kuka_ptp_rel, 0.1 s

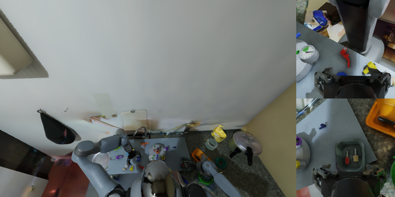R joints -143 28 83 130 128 -38 33, 233 -335 91, 27 29 -92, -39 -84 -38, 103. L joints 137 44 -73 -100 -24 -27 54, 292 140 80, -43 -35 -84, -53 84 -8, 103. Camera -41 38 1313, 70 -3 -72, -5 -100 -1

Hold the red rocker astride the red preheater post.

R: PTP_REL {A1 0.01, A2 0.01, A3 0.05, A4 -0.05, A5 0.00, A6 -0.07, A7 -0.06}
L: GRIP(100.0)
